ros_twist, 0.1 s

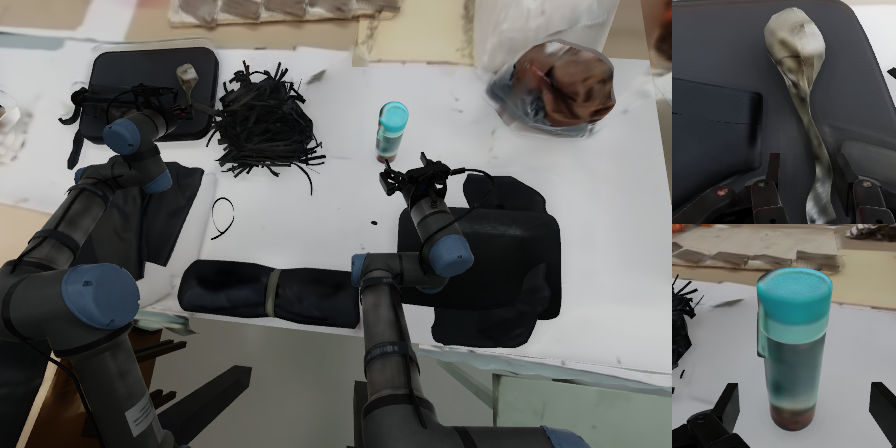R 809 -299 175, 86 27 -43, 30 -96 0, 86. L 990 395 44, 73 4 -68, 6 -100 0, 37. Camera 467 -195 870, 22 7 -97, 11 -99 -4

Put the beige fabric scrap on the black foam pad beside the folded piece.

right_twist: {linear: {x: 0.000, y: 0.000, z: 0.000}, angular: {x: 0.00, y: 0.00, z: 0.00}}
right_gripper: {position: 0.087}
left_twist: {linear: {x: -0.002, y: -0.002, z: -0.005}, angular: {x: 0.00, y: 0.00, z: 0.00}}
left_gripper: {position: 0.037}
